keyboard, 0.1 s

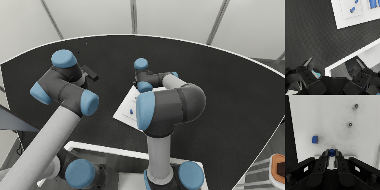R -19 994 628, 0 100 0, 89 0 -45, 12. L -286 724 417, 0 100 0, 74 0 -68, 85. Camera 1051, -1 86 52, 100 2 0

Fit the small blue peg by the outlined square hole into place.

R> f1 x12
